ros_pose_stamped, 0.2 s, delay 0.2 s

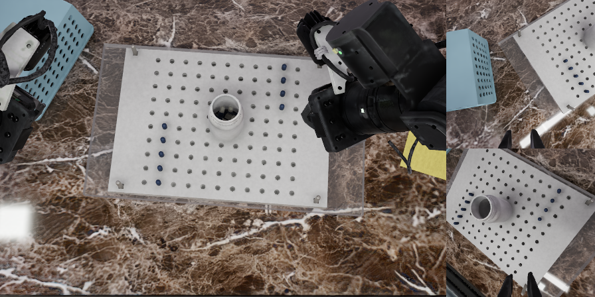R 245 -105 163, 22 42 -88, 46 -84 -29, 13. L 246 225 190, 40 -29 -87, -59 -81 0, 18. Camera 0 -4 875, 27 1 -96, 0 -100 -1
right_pose: {position: {x: 0.2447, y: -0.1048, z: 0.1630}, orientation: {x: -0.946, y: -0.213, z: -0.159, w: 0.187}}
right_gripper: {position: 0.0135}
left_pose: {position: {x: 0.2463, y: 0.2255, z: 0.1897}, orientation: {x: 0.920, y: -0.299, z: 0.240, w: 0.077}}
left_gripper: {position: 0.0178}

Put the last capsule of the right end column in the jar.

right_pose: {position: {x: 0.2426, y: -0.2013, z: 0.1836}, orientation: {x: -0.929, y: -0.284, z: -0.218, w: 0.095}}
right_gripper: {position: 0.0127}
left_pose: {position: {x: 0.2461, y: 0.2256, z: 0.1896}, orientation: {x: 0.921, y: -0.298, z: 0.240, w: 0.077}}
left_gripper: {position: 0.0175}
